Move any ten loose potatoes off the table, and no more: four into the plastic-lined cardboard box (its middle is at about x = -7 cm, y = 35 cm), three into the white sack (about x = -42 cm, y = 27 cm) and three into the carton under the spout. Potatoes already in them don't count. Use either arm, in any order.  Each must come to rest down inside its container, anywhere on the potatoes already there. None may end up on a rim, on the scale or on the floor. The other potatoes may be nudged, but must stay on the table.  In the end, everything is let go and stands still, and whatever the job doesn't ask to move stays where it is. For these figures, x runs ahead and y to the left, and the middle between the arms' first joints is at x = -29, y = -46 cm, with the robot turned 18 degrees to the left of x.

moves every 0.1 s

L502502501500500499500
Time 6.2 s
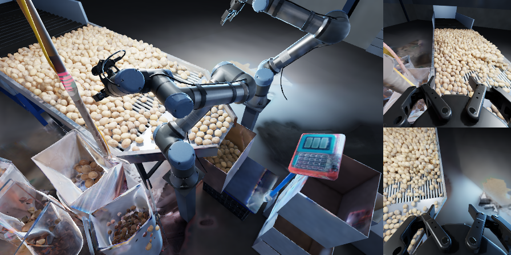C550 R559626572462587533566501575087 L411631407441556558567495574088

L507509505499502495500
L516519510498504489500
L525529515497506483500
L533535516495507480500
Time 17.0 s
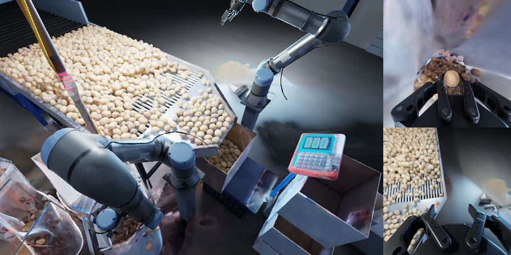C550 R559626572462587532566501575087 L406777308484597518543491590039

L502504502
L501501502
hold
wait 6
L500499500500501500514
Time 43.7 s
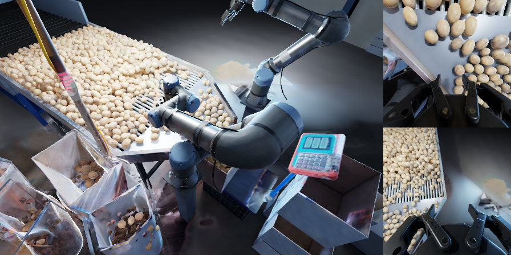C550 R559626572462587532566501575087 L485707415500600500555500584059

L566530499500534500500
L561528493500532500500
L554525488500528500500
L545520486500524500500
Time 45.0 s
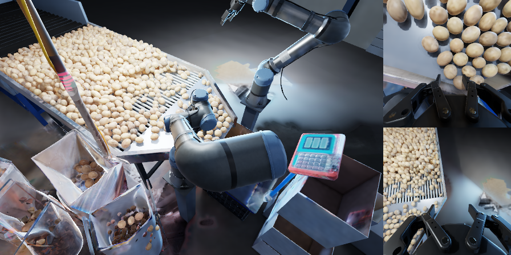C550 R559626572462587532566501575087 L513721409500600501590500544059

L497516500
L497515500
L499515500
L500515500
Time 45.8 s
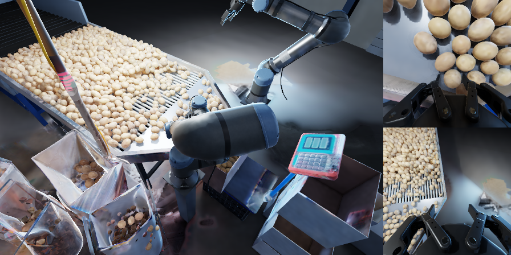C550 R559626572462587532566501575087 L512731409500600501590500544059

L500503499
L500502499
L500500499499500500460
L500499500499500500460
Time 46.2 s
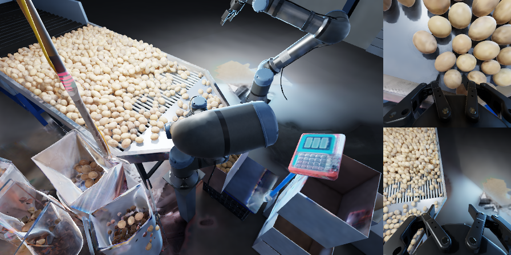C550 R559626572462587532566501575087 L512732409500600500590500544053

L500499500500500500460
L500498501500500500460
L500498500500500500460
L500498500500500500460
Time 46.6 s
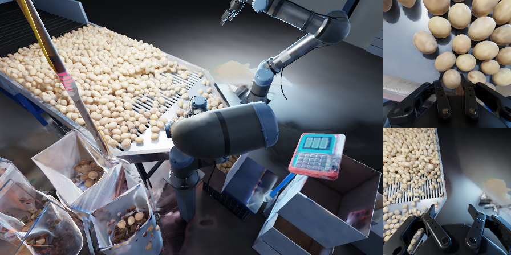C550 R559626572462587532566501575087 L512731409500600500590500544047

L500483500
L500468500
L488452498500493500490
L477450494499487499490
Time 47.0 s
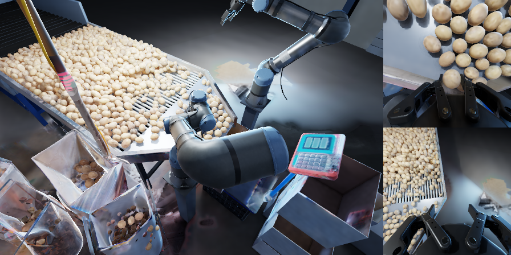C550 R559626572462587532566501575087 L510720408500600500588500548047

L466454491499481498490
L464462491499480498490
L462469490499479498490
L462471490498479498490
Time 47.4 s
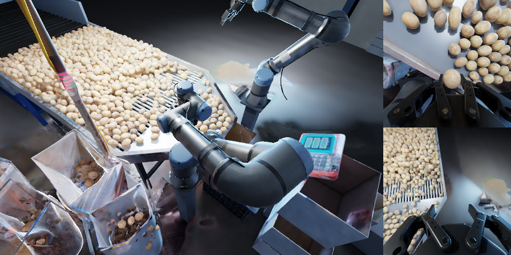C550 R559626572462587532566501575087 L497706405503600499572499569047

L462472489498479498490
L463472489498479499490
L464472487498479499490
L465472486498479499490
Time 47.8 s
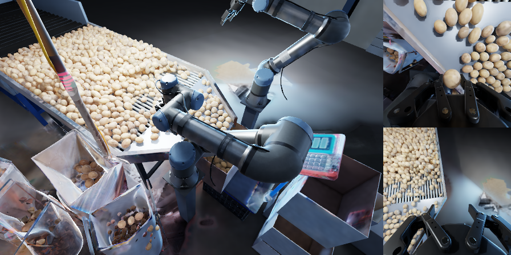C550 R559626572462587532566501575087 L483696401506600497551500586047

L466472484498478498490
L468471483497479499490
L470471480497479499490
L472472478497479499490
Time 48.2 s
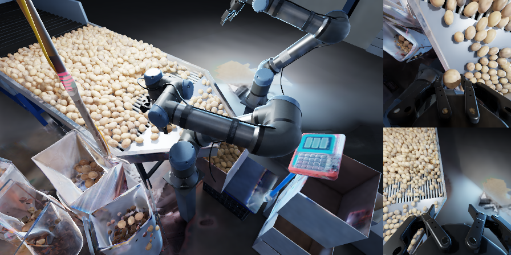C550 R559626572462587532566501575087 L471686395508600496526502596047

L474473476497478498490
L475472475497479498490
L477472472497479499490
L478472471497479499490
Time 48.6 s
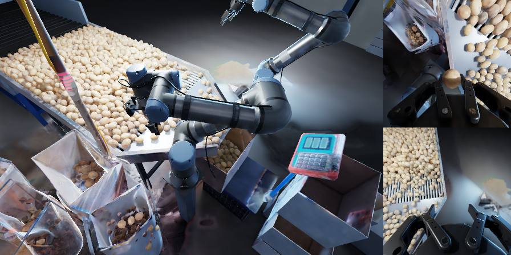C550 R559626572462587532566501575087 L462676385511599495499505600047

L481473469496479499490
L482472468496479499490
L484472465496479499490
L484472464496479499490
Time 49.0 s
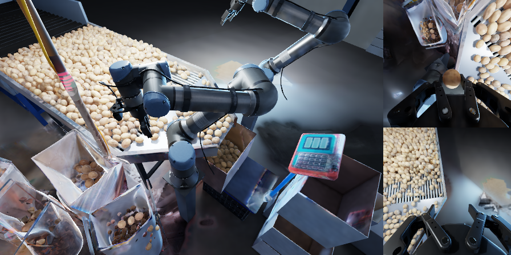C550 R559626572462587532566501575087 L455666373513599493473510596047

L486475467496481499490
L488477471496483499490
L493486483498490499490
L497494493499496499490
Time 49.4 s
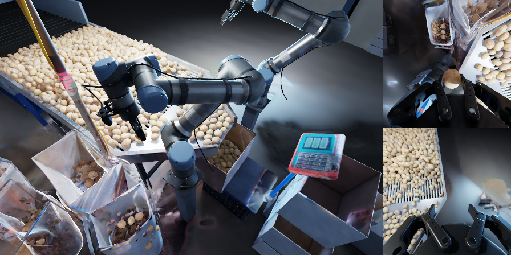C550 R559626572462587532566501575087 L451659364515598492456514589047

hold
hold
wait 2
L498500499
L493501497501502500490
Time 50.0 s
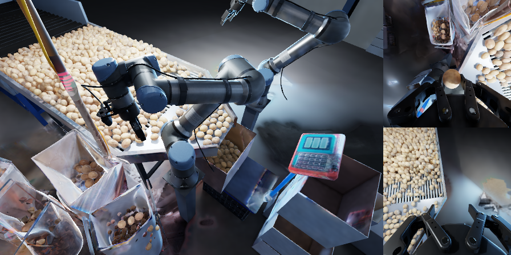C550 R559626572462587532566501575087 L450659364516598492456514589047

L484503495502506500490
L475506492503510500490
L466509490503513500490
L459512488503515500490
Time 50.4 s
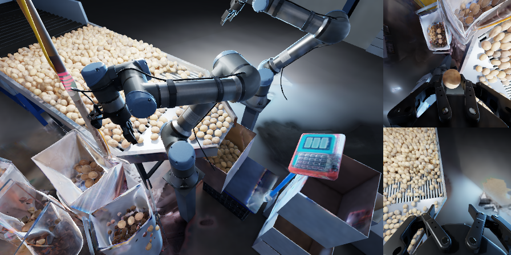C550 R559626572462587532566501575087 L441661361515599493468511594047

L453517486504517499490
L448522485505520499490
L443527483505522500490
L440532483505524500490
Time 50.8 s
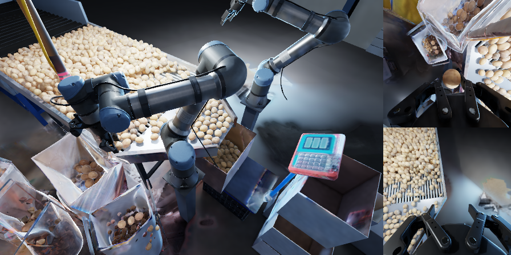C550 R559626572462587532566501575087 L421670356514599495493506600047

L439539483505526500490
L439546484506527500490
L440551484506528500490
L442558485506529500490
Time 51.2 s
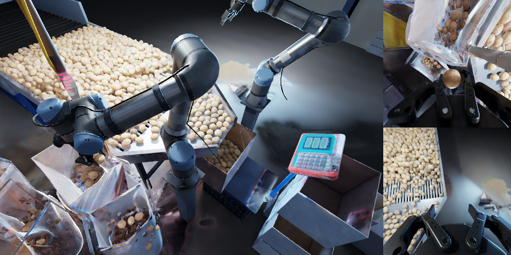C550 R559626572462587532566501575087 L398687350512599498528499596047

L445563486505530500490
L448567489505530501490
L454571491506529501490
L459574493506529501490
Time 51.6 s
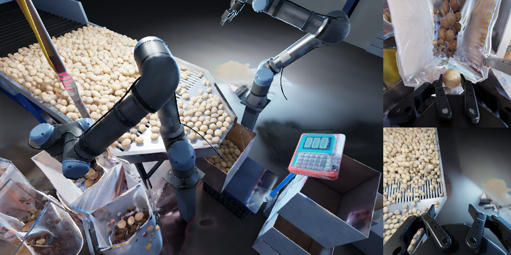C550 R559626572462587532566501575087 L379712346511599500561493579047

L465576495505528501490
L470576497504528501490
L476573499505527502490
L482571501505526502490
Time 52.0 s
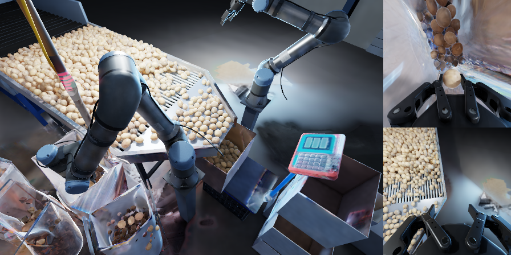C550 R559626572462587532566501575087 L369739345509600502585491552047

L488568502504524502490
L493564504503522501490
L496558505503520501490
L499550505503518501490
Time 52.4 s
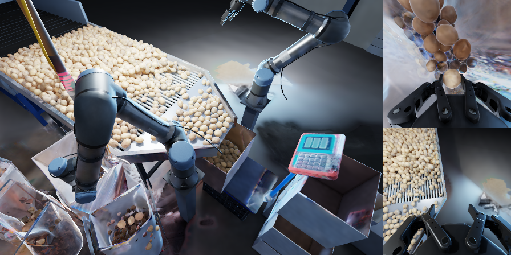C550 R559626572462587532566501575087 L366762347508600504596491526047

L500542504503515501490
L501534504502512501490
L501526504501508501490
L501515502501505501490
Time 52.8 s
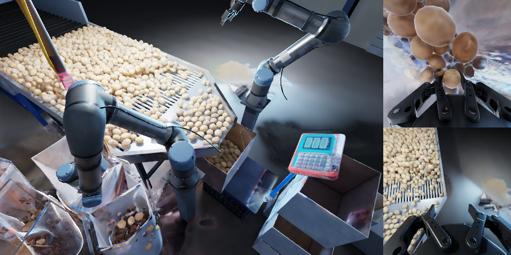C550 R559626572462587532566501575087 L366773348508600505599492512047

L501506502
L502502501
hold
hold
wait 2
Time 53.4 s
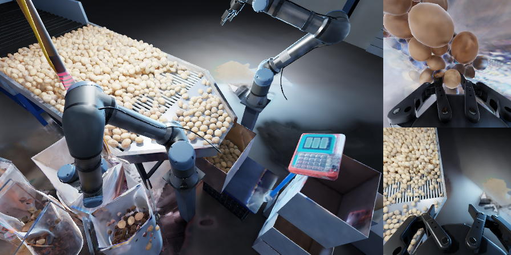C550 R559626572462587532566501575087 L366774348508600506599492511047

L500500500500500500514
L500499500500500500511
L500498500500500500511
L500497500500500500507
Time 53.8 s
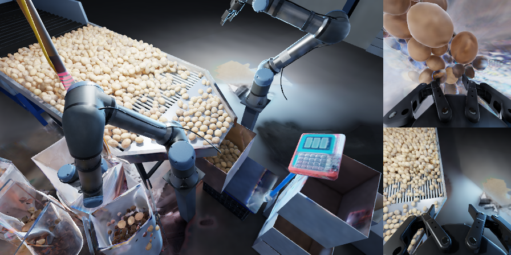C550 R559626572462587532566501575087 L366774348508600506599492511059

L499481501
L498466501
L496446501
L496439502
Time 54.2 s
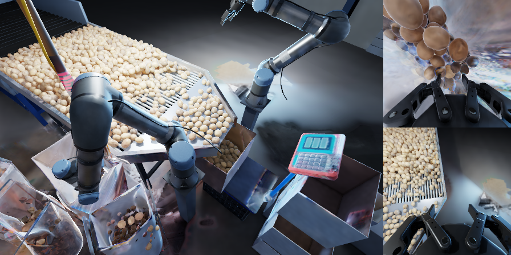C550 R559626572462587532566501575087 L366762348508599506599491511058

L496432502
L495432502
L498432500499499500500
L501432499499498500500
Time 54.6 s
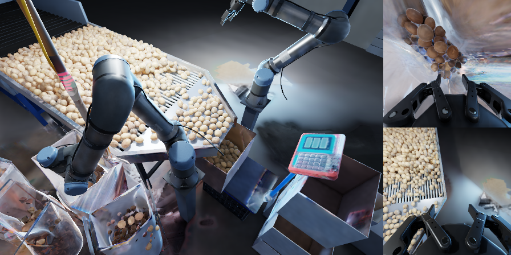C550 R559626572462587532566501575087 L366737349509599506599491512058

L511434495499495501505
L518436493499492501505
L530442488498488501505
L537447486498486500500
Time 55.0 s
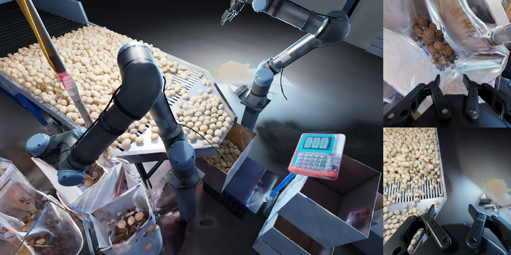C550 R559626572462587532566501575087 L373715346507600505597492523063

L545454483498484501500
L548458482498483501500
L550461484498481501500
L551460486498480500500
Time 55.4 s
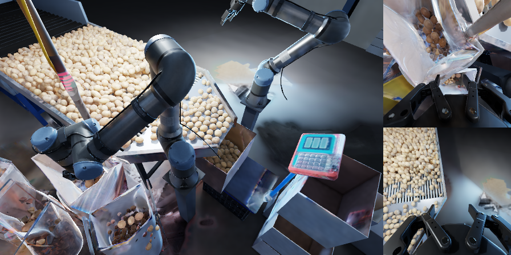C550 R559626572462587532566501575087 L391700340506600504590493544063

L551459494498480501500
L551457499498480501500
L548457510498479501500
L546457516498478501500
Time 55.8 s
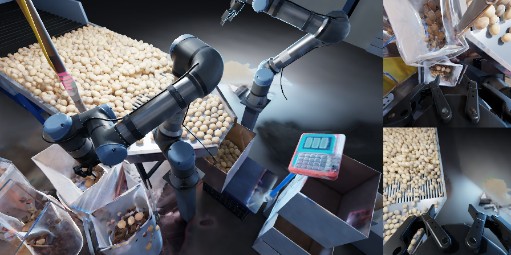C550 R559626572462587532566501575087 L409684340504600503575495566063

L542458527498479501500
L540459532498480501500
L535460539498481501500
L533460541498481501500
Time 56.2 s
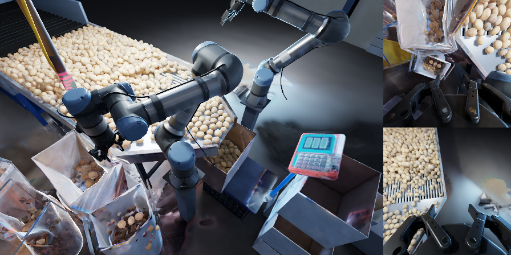C550 R559626572462587532566501575087 L424670352502600502556497583063

L531461544498481501500
L531461544498482501500
L528465541499484502500
L525468536499485502500
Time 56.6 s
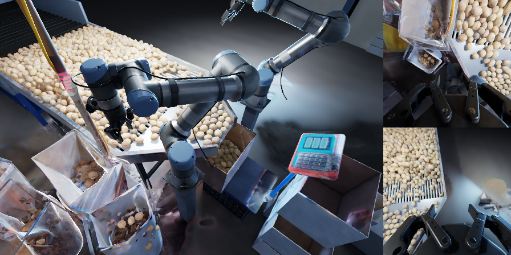C550 R559626572462587532566501575087 L435656367501600501536499593063

L514481521499491501500
L506492509499496500500
hold
hold
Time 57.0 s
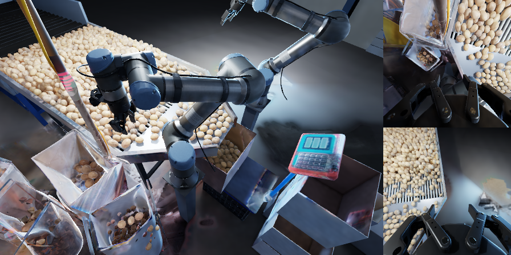C550 R559626572462587532566501575087 L437653371500600500530500595063

hold
L499501501
L498505506500503501500
L496513513500506500500
L494522522500509500500
L494529529500511499500
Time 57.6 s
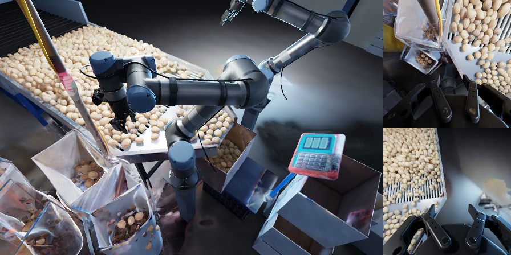C550 R559626572462587532566501575087 L436659377500600500538500593063

L496535537500514500500
L501540543500516500500
L508545550500517500500
L517549554500518500500
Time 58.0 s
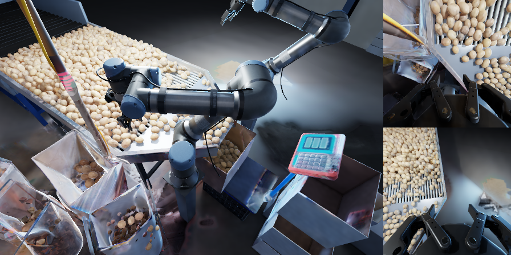C550 R559626572462587532566501575087 L437673393500600500556500583063

L526552556500519499500
L536553555500520500500
L545553551500520499500
L554552545500520500500
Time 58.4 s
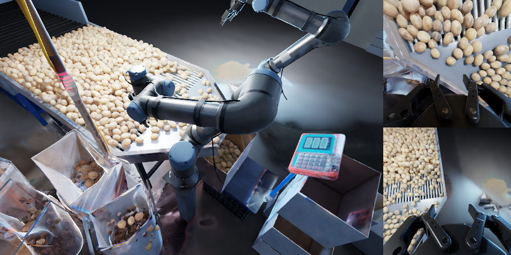C550 R559626572462587532566501575087 L451693412500600500575500566063

L559550537500519500500
L562547529500519500500
L561543520500517500500
L557538512500515499500
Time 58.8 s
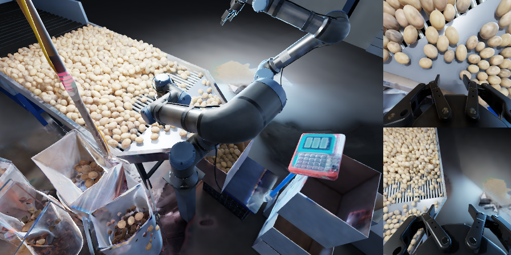C550 R559626572462587532566501575087 L473709422500600500588500547063

L551531505500513500500
L542525501500511500500
L532518498500508500500
L519512498500505500500
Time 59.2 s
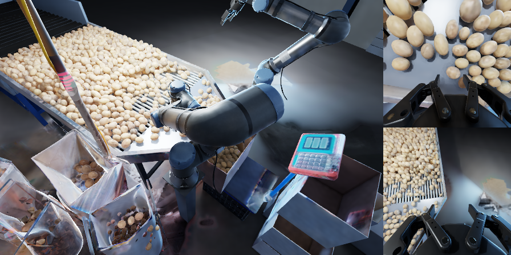C550 R559626572462587532566501575087 L488718422500600500594500535063

L509505499
L502502500
hold
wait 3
L500505499
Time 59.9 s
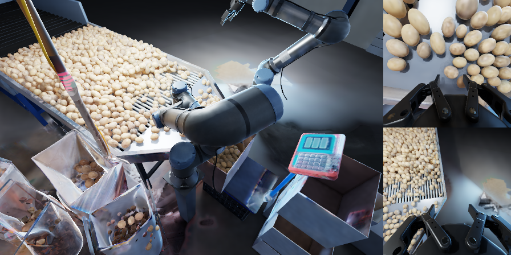C550 R559626572462587532566501575087 L489719422500600500594500534063

L500511499
L500516499
L500516499
L500515499
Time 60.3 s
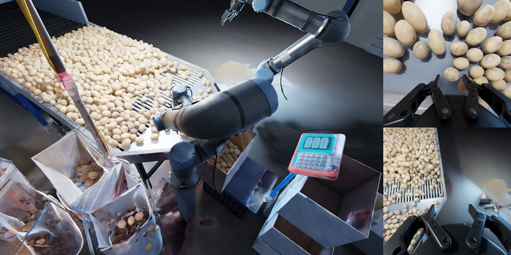C550 R559626572462587532566501575087 L489724422500600500594500534063

L501515499
L500515500
L501516500
L500511500
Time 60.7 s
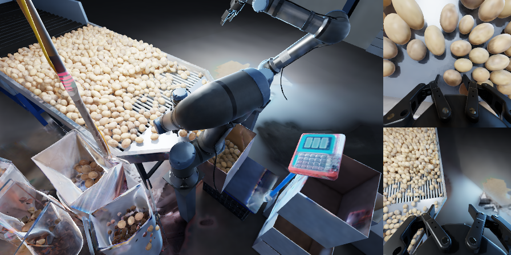C550 R559626572462587532566501575087 L489730422500600500594500534063

L501508499
L500503500
L501502500
L500499500500500500460
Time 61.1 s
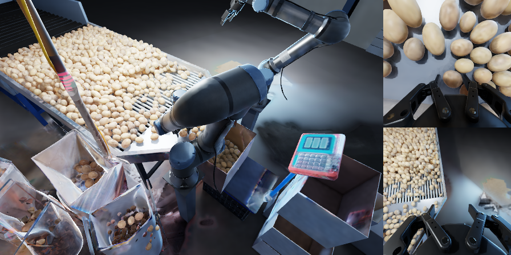C550 R559626572462587532566501575087 L489731422500600500594500534063

L500498500500500500460
L500498500500500500460
L500498501500500500460
L499497501500500500460
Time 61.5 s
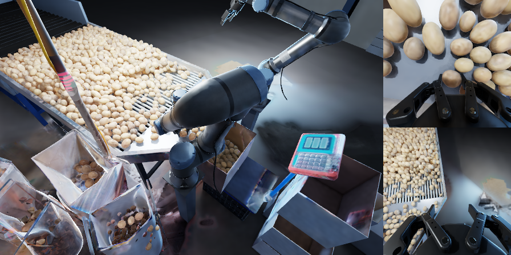C550 R559626572462587532566501575087 L489731422500600500594500534050

L499497501500500500460
L499482501
L500468501
L492451495501495500490
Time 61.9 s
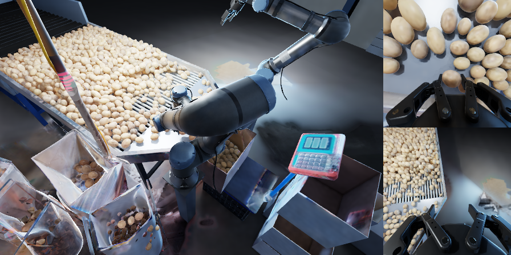C550 R559626572462587532566501575087 L489723421500600500594500534050

L485447487500490500490
L475446478500484500490
L472449474500482501490
L468453470500480501490
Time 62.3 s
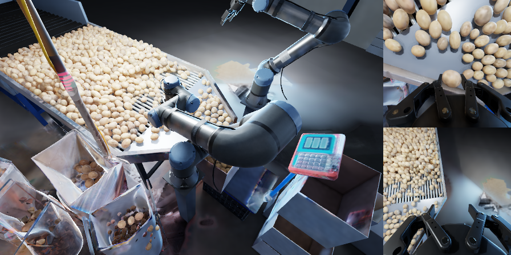C550 R559626572462587532566501575087 L480704414500600499585500552050

L467454470500480501490
L466455469500479500490
L467455469500479500490
L467455468500479500490
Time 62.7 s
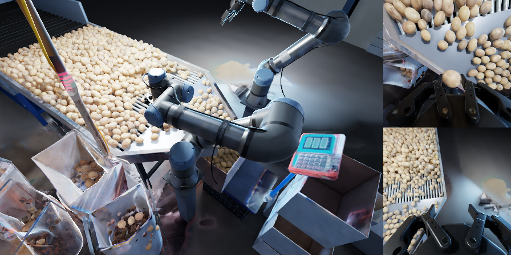C550 R559626572462587532566501575087 L468688402501600499569500573050

L467456469500479500490
L467455468500479501490
L468455468500479501490
L469455467500479501490
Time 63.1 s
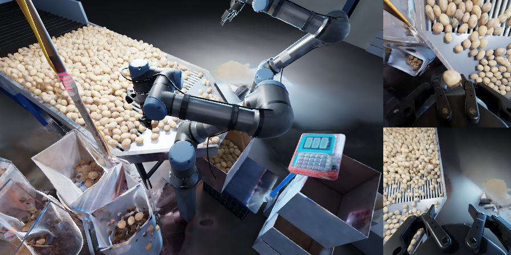C550 R559626572462587532566501575087 L456672391500600499547501588050

L469456468500479500490
L470456467500479500490
L470456467500479500490
L471456466500479500490
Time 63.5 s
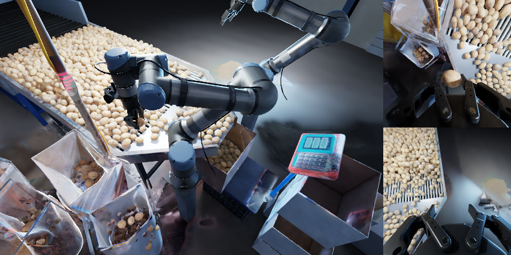C550 R559626572462587532566501575087 L444656379500600499521501598050

L472456466500479500490
L473456465500479500490
L473456464499479500490
L476460467499481500490
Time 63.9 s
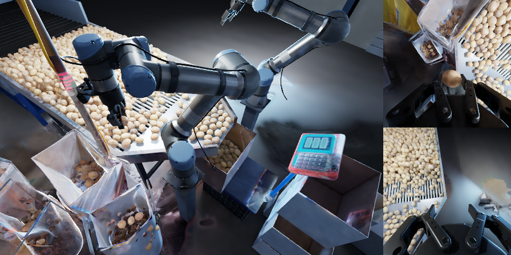C550 R559626572462587532566501575087 L434640366501600499495501600050

L479464471500483500490
L488479483500490500490
L494491493500496500490
hold
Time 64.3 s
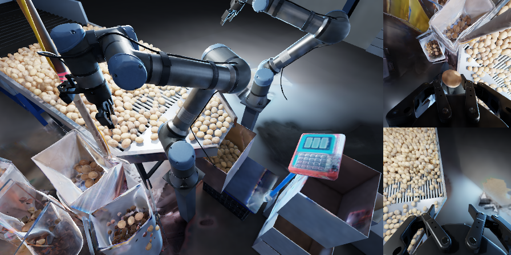C550 R559626572462587532566501575087 L430632360501600498483502599050

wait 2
L497502499
L486508495501503499490
L471517489502506498490
L456529484503510497490
